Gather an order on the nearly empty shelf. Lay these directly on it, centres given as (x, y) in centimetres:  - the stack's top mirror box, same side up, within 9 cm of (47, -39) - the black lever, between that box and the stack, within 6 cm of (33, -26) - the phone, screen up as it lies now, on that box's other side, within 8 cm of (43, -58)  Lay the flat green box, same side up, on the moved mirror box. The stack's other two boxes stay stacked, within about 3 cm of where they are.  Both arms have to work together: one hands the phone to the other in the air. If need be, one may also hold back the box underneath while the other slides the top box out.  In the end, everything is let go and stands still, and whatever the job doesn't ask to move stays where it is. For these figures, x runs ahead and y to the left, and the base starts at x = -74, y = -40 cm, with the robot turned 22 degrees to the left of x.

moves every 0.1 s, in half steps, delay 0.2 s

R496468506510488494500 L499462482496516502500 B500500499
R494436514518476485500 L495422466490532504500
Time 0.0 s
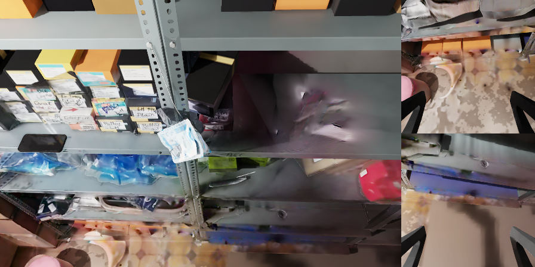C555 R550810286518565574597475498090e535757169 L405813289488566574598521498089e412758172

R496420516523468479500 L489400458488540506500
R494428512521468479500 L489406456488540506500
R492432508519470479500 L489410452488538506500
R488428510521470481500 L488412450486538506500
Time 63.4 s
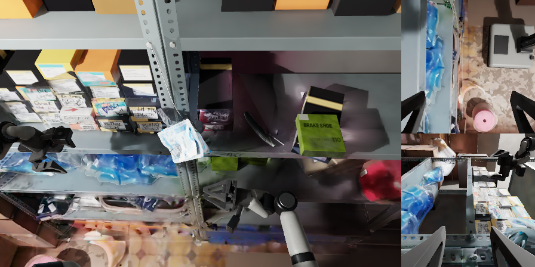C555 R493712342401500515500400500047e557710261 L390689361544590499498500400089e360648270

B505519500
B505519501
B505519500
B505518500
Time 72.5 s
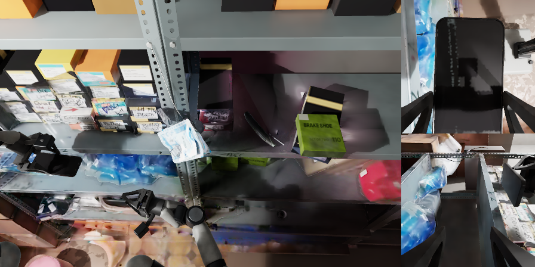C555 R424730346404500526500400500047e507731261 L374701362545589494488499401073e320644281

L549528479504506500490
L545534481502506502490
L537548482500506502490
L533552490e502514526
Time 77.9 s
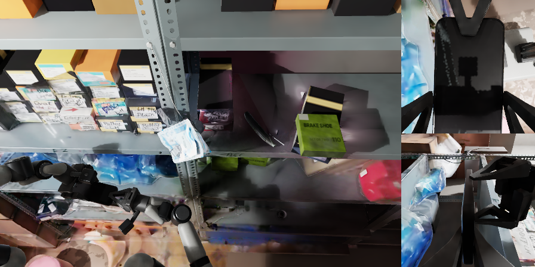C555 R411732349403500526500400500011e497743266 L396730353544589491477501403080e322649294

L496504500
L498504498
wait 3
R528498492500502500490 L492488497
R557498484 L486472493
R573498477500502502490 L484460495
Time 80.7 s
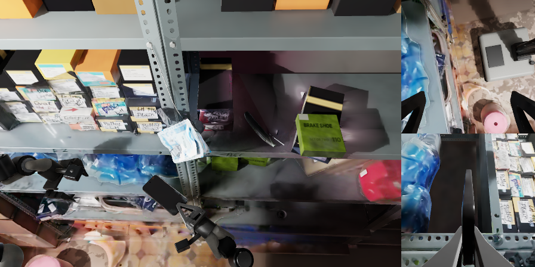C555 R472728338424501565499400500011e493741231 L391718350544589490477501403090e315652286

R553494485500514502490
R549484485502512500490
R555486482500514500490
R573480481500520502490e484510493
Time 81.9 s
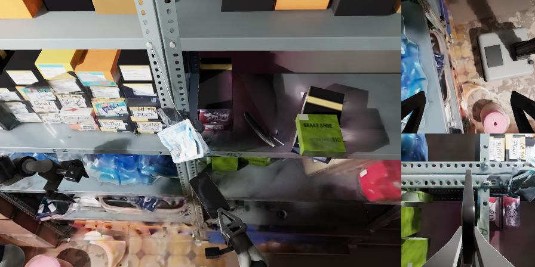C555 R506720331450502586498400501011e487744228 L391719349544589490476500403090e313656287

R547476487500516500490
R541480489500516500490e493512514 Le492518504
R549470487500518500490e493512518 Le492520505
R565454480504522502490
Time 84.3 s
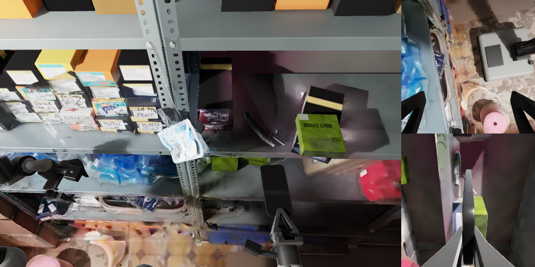C555 R547694321499500600500400500011e490744236 L391719350544589490476500403090e310663289

hold
hold
hold
hold
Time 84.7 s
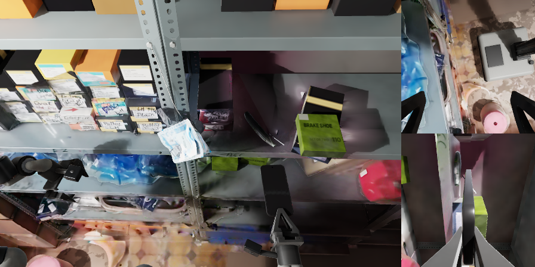C555 R547694321499500600499400500011e490744236 L391719350544589490476500403090e310664289

hold
B501496500
B501491500
B501486500
B501482500
B501481500
B500481500
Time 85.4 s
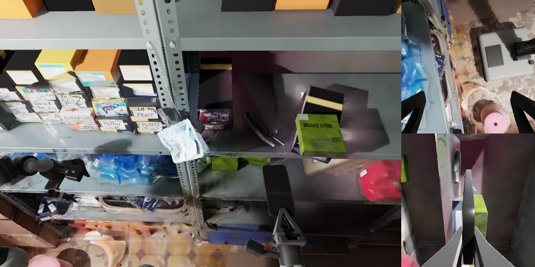C555 R549694321499500600499400500011e492744236 L393719350544589490476501403090e312664289

B500481500
B500481500
B500481500
B499481500
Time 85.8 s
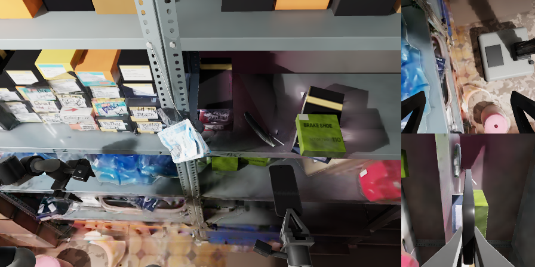C555 R554694321499500600499400500011e497744236 L397719349544589490476501403090e317664289

B499481500
B499481500
B499482500
B499482500
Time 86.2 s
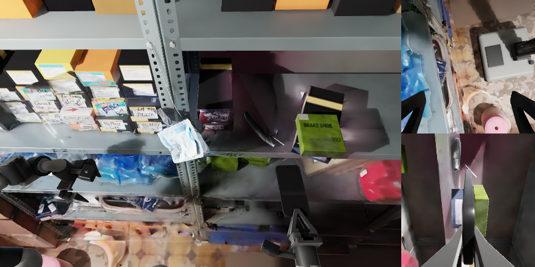C555 R559694321499500600499400500011e501744236 L402719349544589490476501403090e321664288

B498482500
B498481500
B498481500
B498481500
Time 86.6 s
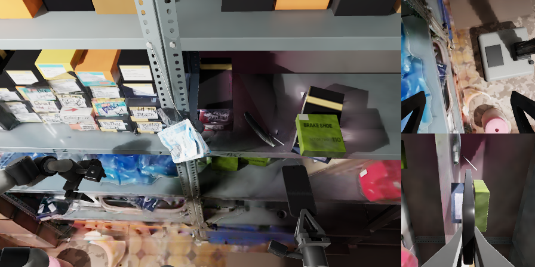C555 R563694320499500600499400500011e506744236 L407719349544589490476501403090e326664288

B499481500
B499481500
B499481500
B498481500
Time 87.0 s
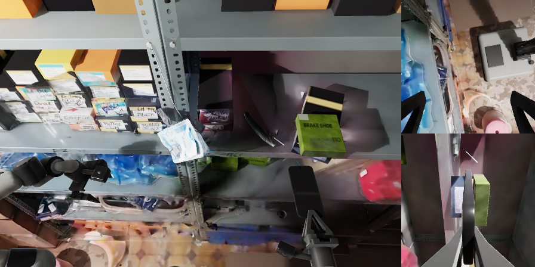C555 R568694320499500600499400500011e511744235 L412719349544589490476501403090e331664288

B498481500
B498481500
B498481500
B499481500
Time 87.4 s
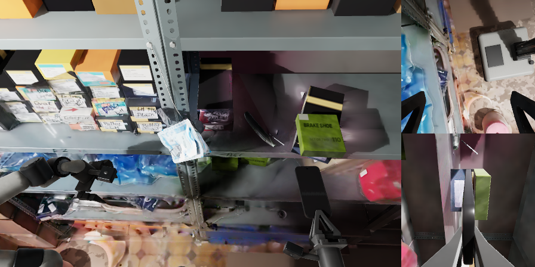C555 R573694319499500600499400500011e516744235 L417719348544589490476501403090e336664287

B499481500
B499481500
B498481500
B498481500
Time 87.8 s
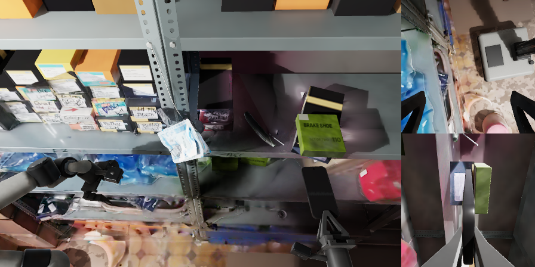C555 R578694319499500600499400500011e521744234 L422719348544589490476501403090e341664287

B498481500
B498481500
B499481500
B499482500
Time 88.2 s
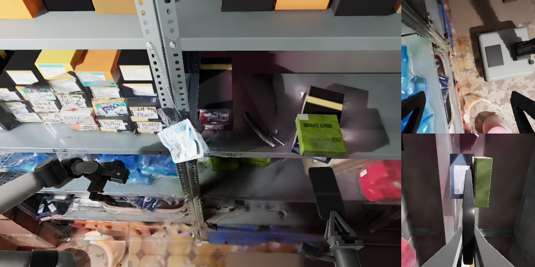C555 R583694319499500600499400500011e526744234 L426719347544589490476501403090e346664286

B499482500
B498482500
B498481500
B498481500
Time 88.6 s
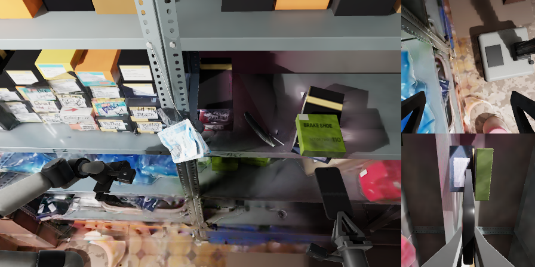C555 R587694318499500600499400500011e530744234 L431719347544589490476501403090e350664286

B498481500
B499481500
B499481500
B499481500
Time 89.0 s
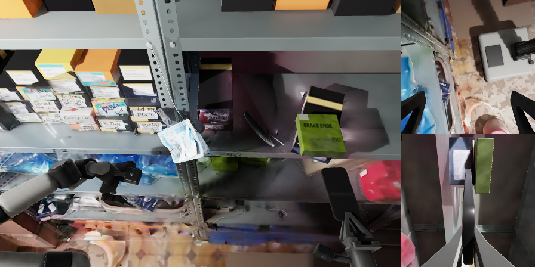C555 R592694318499500600499400500011e535744233 L435719347544589490476501403090e354664286

B498481500
B498481500
B498481500
B498481500
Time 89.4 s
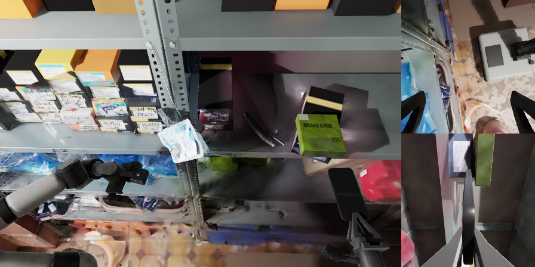C555 R597694317499500600499400500011e540744233 L441719346544589490476501403090e360664285

B499481500
B499481499
B499481500
B498481500
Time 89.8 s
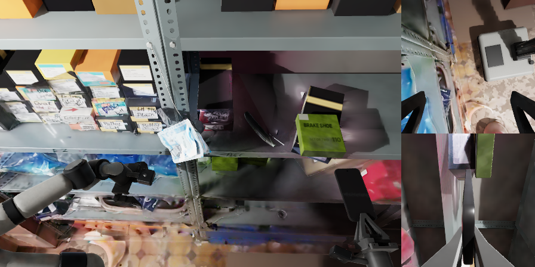C555 R602694317499500600499400500011e545744232 L446719346544589490476501403090e365664285

B498481500
B498482500
B498482500
B499482500
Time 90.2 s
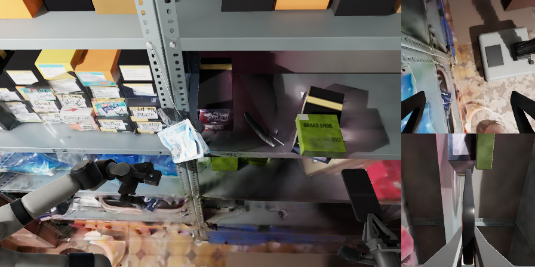C555 R607694317499500600499400500011e550744232 L451719345544589490476501403090e370664284

B499481500
B499486500
B499491500
hold
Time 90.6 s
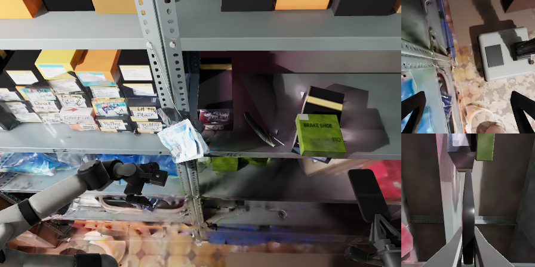C555 R611694316499500600499400500011e554744232 L455719345544589490476501403090e374664284

hold
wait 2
R510502527500504500490
R520504557500508502490
R525506573500510502490
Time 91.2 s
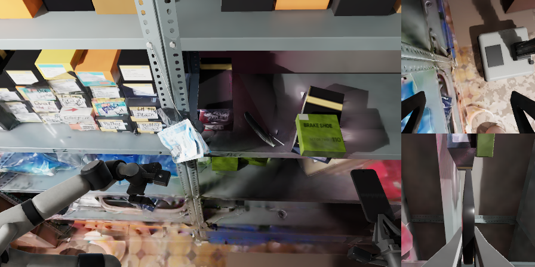C555 R613694316500500600499400500011e556744232 L457719345544589490476501403090e376664284

R521502571500508500490
R525500571502508500490
R524500569502508500490
R527502570500508500490
